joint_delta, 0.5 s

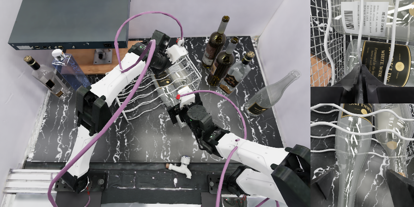R joints 42 79 25 31 17 -4, 308 -97 100, 85 38 -36, 46 -87 17, 86. L joints -35 138 132 -50 5 29, 475 -19 112, 42 -39 -82, -85 -48 -20, 4. Camera -9 -7 789, 42 2 -91, 1 -100 -2

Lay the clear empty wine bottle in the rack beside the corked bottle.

R500500500500500500501 L508538570465507508520
